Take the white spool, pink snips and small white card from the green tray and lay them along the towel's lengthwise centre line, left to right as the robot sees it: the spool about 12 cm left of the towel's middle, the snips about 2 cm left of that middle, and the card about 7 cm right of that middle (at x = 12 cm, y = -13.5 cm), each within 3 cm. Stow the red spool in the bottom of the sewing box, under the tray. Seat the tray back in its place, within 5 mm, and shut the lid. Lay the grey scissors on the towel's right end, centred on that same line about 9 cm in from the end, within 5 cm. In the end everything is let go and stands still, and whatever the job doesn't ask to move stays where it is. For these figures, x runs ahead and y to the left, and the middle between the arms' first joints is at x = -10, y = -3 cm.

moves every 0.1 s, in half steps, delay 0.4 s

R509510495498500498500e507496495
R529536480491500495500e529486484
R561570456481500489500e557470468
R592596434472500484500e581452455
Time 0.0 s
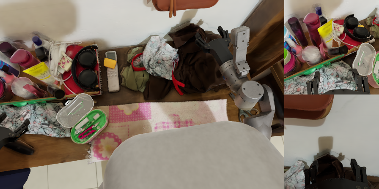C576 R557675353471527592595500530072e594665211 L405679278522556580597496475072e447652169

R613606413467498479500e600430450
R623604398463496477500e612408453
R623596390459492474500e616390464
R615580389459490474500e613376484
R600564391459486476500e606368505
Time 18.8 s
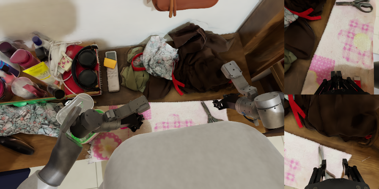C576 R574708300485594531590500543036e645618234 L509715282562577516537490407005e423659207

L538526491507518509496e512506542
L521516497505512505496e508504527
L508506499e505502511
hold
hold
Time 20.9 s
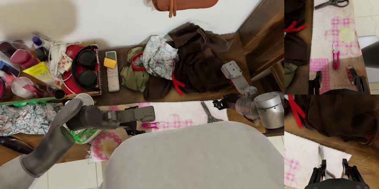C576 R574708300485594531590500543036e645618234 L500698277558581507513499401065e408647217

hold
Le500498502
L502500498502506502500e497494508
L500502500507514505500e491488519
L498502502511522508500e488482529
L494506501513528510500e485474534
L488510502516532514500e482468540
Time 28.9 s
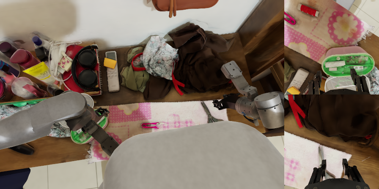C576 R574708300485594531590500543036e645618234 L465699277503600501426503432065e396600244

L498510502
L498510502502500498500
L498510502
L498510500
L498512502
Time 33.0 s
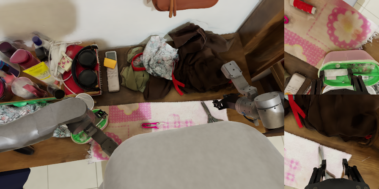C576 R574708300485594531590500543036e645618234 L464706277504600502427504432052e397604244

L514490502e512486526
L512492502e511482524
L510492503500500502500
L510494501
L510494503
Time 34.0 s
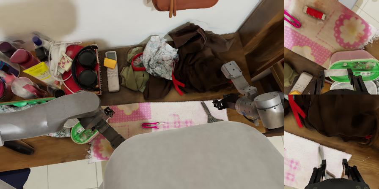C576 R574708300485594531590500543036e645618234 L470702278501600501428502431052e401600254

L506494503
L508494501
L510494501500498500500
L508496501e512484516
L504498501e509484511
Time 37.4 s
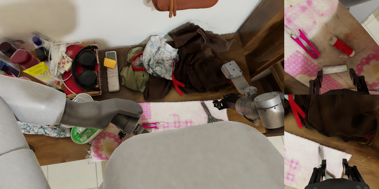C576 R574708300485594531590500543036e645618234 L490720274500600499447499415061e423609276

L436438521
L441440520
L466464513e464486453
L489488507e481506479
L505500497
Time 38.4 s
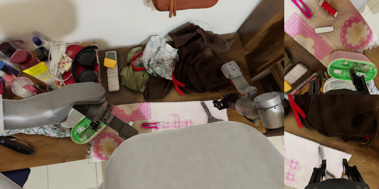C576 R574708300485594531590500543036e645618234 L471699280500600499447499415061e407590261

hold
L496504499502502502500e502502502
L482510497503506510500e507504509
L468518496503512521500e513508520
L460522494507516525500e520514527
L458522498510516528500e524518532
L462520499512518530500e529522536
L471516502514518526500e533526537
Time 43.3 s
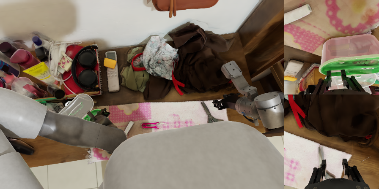C576 R574708300485594531590500543036e645618234 L460710284469590531427499432022e417604273

L563446515492496487500
L582444520490498486500
L588442522490500484500e533466527
L585444526492498485500e537460527
L579444529494498487500
L548468519497500492500
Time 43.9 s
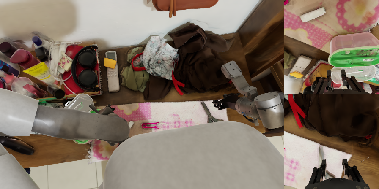C576 R574708300485594531590500543036e645618234 L470699285476595522429499430022e417600272

L517488510
Le504492503
Le504492503
hold
hold
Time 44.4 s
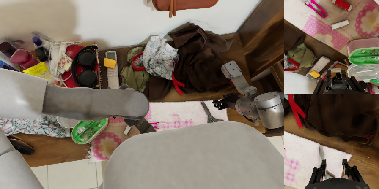C576 R574708300485594531590500543036e645618234 L485690289485597517430501429022e422595277

hold
hold
hold
hold
hold
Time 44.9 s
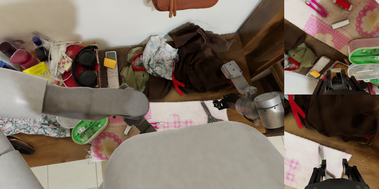C576 R574708300485594531590500543036e645618234 L485690289485597517429501429022e424596278

L510508503e509506507
L533530509496498499500e531528523
L566562515493498495500e555560538
L601588514489496490500e579588541
L628604498487496490500e600610536
L648608481486494488500e612622522
L655600463484492486500e613618504
L644584454486490486500e603604488
L618562454488492488500e583580481
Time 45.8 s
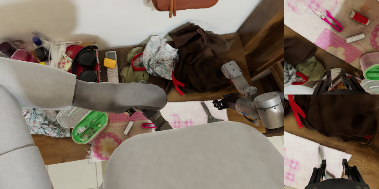C576 R574708300485594531590500543036e645618234 L503706291489599511431500428022e438609283

L575536466491494493500e551550483
L530514486e520520491
L506504499
hold
hold
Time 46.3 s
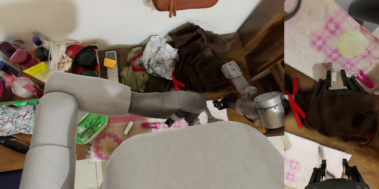C576 R574708300485594531590500543036e645618234 L535724282499600499435499424022e459631284

hold
hold
L502500502500500498514
L502500500500500498508
hold
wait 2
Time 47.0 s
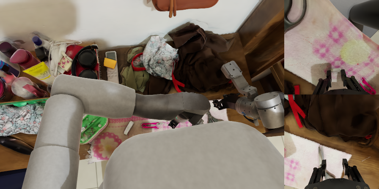C576 R574708300485594531590500543036e645618234 L536724282500600499436500423025e461633283

hold
L494474501
L488450500
L462436501
L438434497e441438516
L422436497e430430512
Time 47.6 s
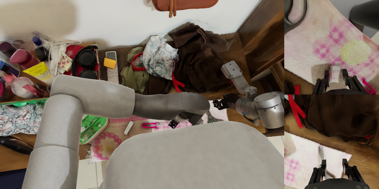C576 R574708300485594531590500543036e645618234 L535723281500600499436499423031e459631284

L419438499
L418442496
L418440492
L424442495e430424482
L428444494e434420479
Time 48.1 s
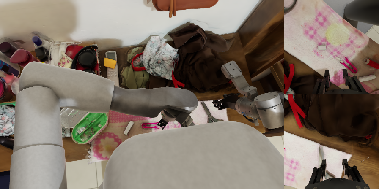C576 R574708300485594531590500543036e645618234 L521707280501600499436500423031e446618285

L455468504
L484490502
hold
hold
hold
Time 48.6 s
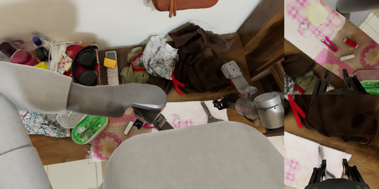C576 R574708300485594531590500543036e645618234 L504694279501600499436500423031e429606281

L498502498e498500500
L501508492495496495500e485510492
L502514486490492486500e467522477
L505520480485486478500e447534462
L506524475482482471500e437540449
L504526470478476467500e429544431
L502524470479468465500e425544417
L498522473479460461500e423540400
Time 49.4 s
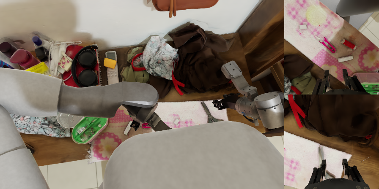C576 R574708300485594531590500543036e645618234 L504697276510599494440501420031e422608275

L491518479479454461500e425530384
L477514489483446463500e433516375
L464512499487440466500e442500369
L445512504488436470500e452484366
L426510512491434477500e466468370
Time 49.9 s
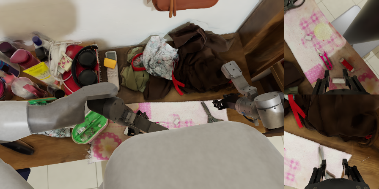C576 R574708300485594531590500543036e645618234 L505702270546588485467502406031e404615254

L407510515494432485500e477454380
L391510515497434492500e487442391
L382508510498440498500e497436407
L378506505500444502500e505432422
L387502502501452504500e509438439
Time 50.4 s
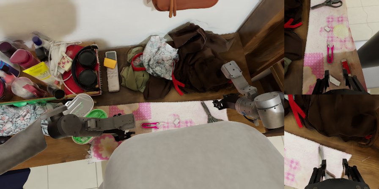C576 R574708300485594531590500543036e645618234 L491704274568572514524497403031e393611223

L402500494499462506500e510446455
L426498494499472506500e508458469
L456498496501484504500e506476485
L484500498500494502500e503490494
hold
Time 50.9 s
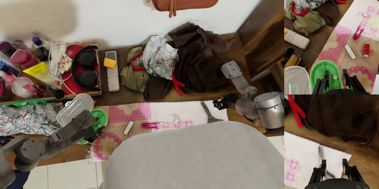C576 R574708300485594531590500543036e645618234 L462704276554572544565498424031e393598204

hold
hold
hold
L500504500500500500485
L500508500500500500485
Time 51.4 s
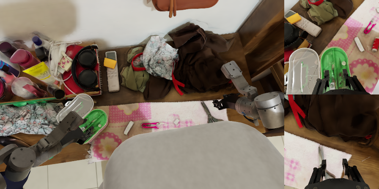C576 R574708300485594531590500543036e645618234 L457704275549573548571499429031e394593201

L500510500500500500490
L498512498
L498512498
L498512500
L498510500
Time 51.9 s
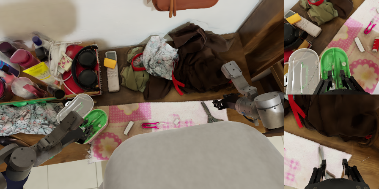C576 R574708300485594531590500543036e645618234 L457705276549573548571499429017e394594202

L498512500500498500500
L498508498
L499508496
L498510498
L498508500
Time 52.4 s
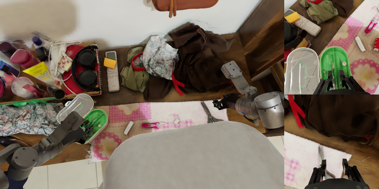C576 R574708300485594531590500543036e645618234 L457707276549573548571499429016e393595203

L498508500
L498510500
L498508498
L498508498
L498510498
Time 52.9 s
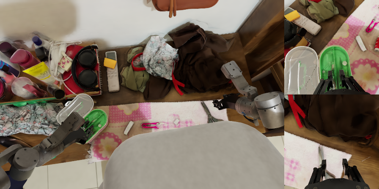C576 R574708300485594531590500543036e645618234 L457708276549573548571499430016e393596204

L498508498
L498506498
L498504500
hold
hold
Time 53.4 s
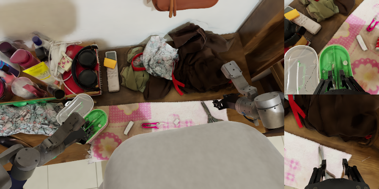C576 R574708300485594531590500543036e645618234 L457710276549573548571499430016e393597205

hold
hold
L498502498500500502483
L498502498500500502483
L500500498500500500492
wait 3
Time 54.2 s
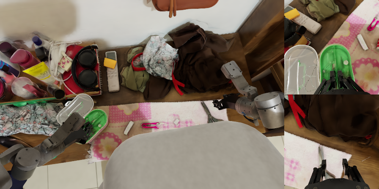C576 R574708300485594531590500543036e645618234 L456710276548573548571500430001e393597205

L500490500
L502480500
L502472502
L501470506
L499460506
L499448506
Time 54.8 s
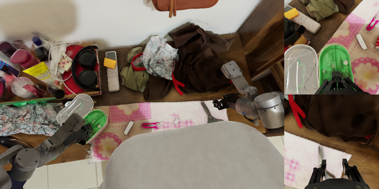C576 R574708300485594531590500543036e645618234 L457709275548573548571499430001e393596204

L499464506
L501486506
L501496504
L499496504
L499498504
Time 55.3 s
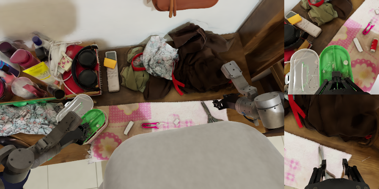C576 R574708300485594531590500543036e645618234 L457700275548573548571499430001e395591199

L499498504
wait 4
L486502496e503496496
L448508485498498498499e508482487
L396516463e516466474
L359516440498496502499e521454467
L352506420e525452467
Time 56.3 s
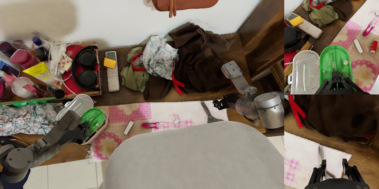C576 R574708300485594531590500543036e645618234 L456699276549572549571499430001e396588198

L370498417497500506499e524456473
L414496437497500506499e517470482
L462500468e507486493
L491502489
L501502494
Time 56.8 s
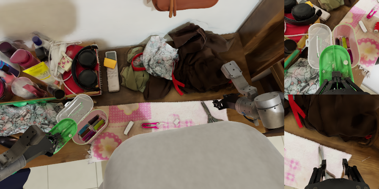C576 R574708300485594531590500543036e645618234 L427700262550572549571499430001e399581192

L499502496
L499502496
L501502496
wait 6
R496502499e500502500
R486504498499498504500e498510500
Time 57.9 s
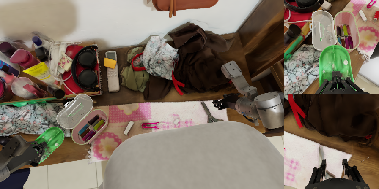C576 R574708300485594531590500543036e645619234 L423700258548573548571499430001e401578191

R470508498501496508500e494520499
R454512498501492510500e490530501
R434512495500488516500e485540506
R416512494499484518500e480548511
R400512490499480520500e475556519
R381506487501474522500e470560528
R368500479501468522500e464560539
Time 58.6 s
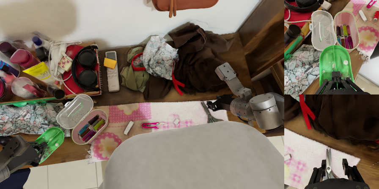C576 R564710299475592530587507549036e643625236 L423700258548573548571499430001e401578191

R357494470503462523500e457560550
R352490463505456521500e451556562
R355486451506452517500e445548573
R363484442509448511500e440540580
R378486434511444508500e437528586
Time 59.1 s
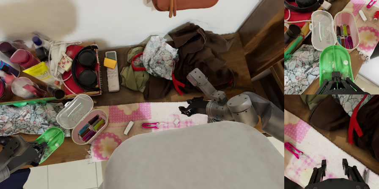C576 R534712294452585521569522569036e635638243 L423700258548573548571499430001e401578191

R397490429512440504500e437516588
R421500430514440498500e437504588
R442508435517444494500e437492586
R466518443520446491500e442482581
R486524454520450489500e445476573
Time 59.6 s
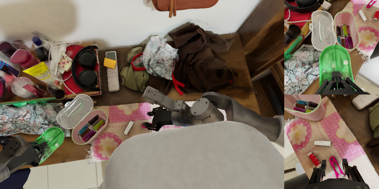C576 R501709277439579499527522594036e621647261 L423700258548573548571499430001e401578191

R501528466518456486500e451472564
R511528479516464484500e456472554
R516524490516472486500e464474543
R514520498514478490500e473478531
R510514499507486493500e485486518
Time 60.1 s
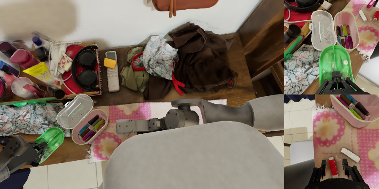C576 R493713263449585485483507598036e607644279 L423700258548573548571499430001e401578191

R504506503503496496500e493494507
hold
hold
hold
hold
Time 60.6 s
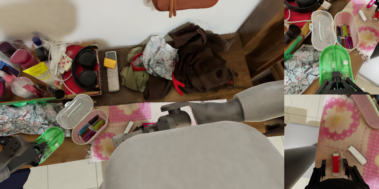C576 R496717261458589485467501594036e601640287 L423700258548573548571499430001e401578191

R500506502
R500512502
R498514502
R498516500500502502500
R498516498
R500516498500504500500
R500516500
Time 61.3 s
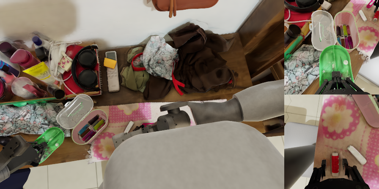C576 R496719262458590485468500595036e600640287 L423700258548573548571499430001e401578191

R498516498e491498505
R496516499e491496507
R497514504500502500500
R498510502
R498504498
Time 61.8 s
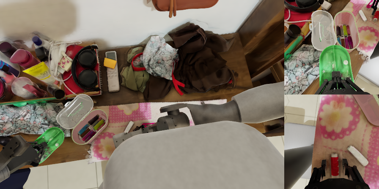C576 R495723262457589486470500595036e600642286 L423700258548573548571499430001e401578191

hold
hold
hold
R498500498500500500473
R498500498500500500473
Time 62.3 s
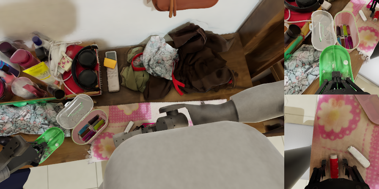C576 R495725262458590487471500596036e599642287 L423700258548573548571499430001e401578191

R500500500500500500483
R500500500500500500495
R500500500500500500495
R500500500500500500495
R498478502
R493458503500504500490
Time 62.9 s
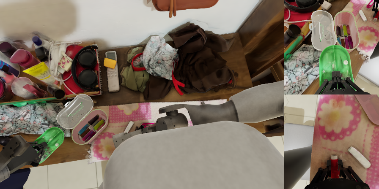C576 R495725262457590487471500596015e598642287 L423700258548573548571499430001e401578191

R472434510500506502490
R453422516500508502504
R439414520502506502500
R439414520502506502500e446488527
R462448513502504502490e467484522
R484480510
R500498500500500500504
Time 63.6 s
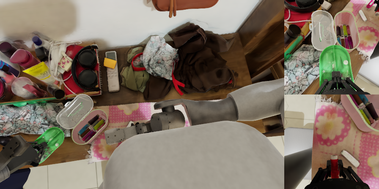C576 R488710264458590488476501597015e595642288 L423700258548573548571499430001e401578191

hold
hold
R493498503e495498503
R475498507499506504490e483500504
R450496513499512506490e467504505
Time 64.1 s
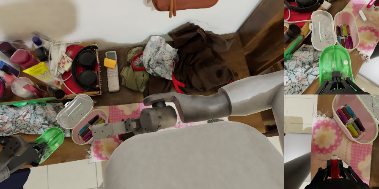C576 R483704266457589489478501597015e589641291 L423700258548573548571499430001e401578191

R433494517497516506504e451506505
R420490521497522508500e441506504
R415490526497528508500e435506501
R420492525495528503500e432504498
R426492524496528501500e430502496
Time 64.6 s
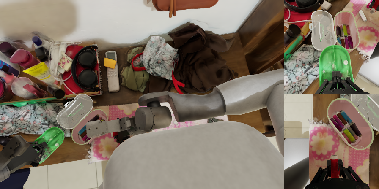C576 R475703268453588491485502599015e584641291 L423700258548573548571499430001e401578191

R436494521496528499500e434500495
R451496515497524495500e444498494
R466498509497518495500e456498494
R477496505498512498500e474498496
R489498505e488500498
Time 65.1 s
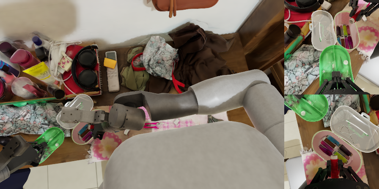C576 R456702274450587500511506599015e569642291 L423700258548573548571499430001e401578191

R496498501500500500490
hold
R500500502500500500504
hold
hold
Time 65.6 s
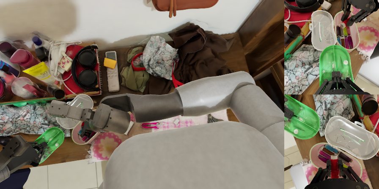C576 R451701275453588503521507598015e562642290 L423700258548573548571499430001e401578191

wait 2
R500506500
R498512500
R498516498
R499516496e496482514
R499516496e494478513
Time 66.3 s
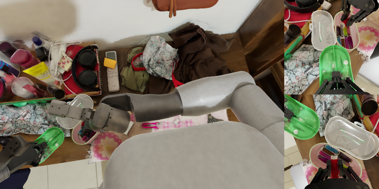C576 R451701275453588504520507598015e561641290 L423700258548573548571499430001e401578191

R499516504
R498516500
R498516498
R499516496
R499518496
